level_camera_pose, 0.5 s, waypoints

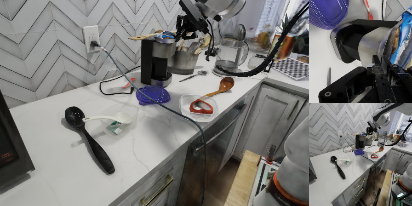R 116 186 883, -49 78 39, -60 -62 50, 9. Camera 462, 3 53 85, 100 -5 0
R529546471451578539440438550009

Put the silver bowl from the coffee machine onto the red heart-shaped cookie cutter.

R529546471451578539439437549000
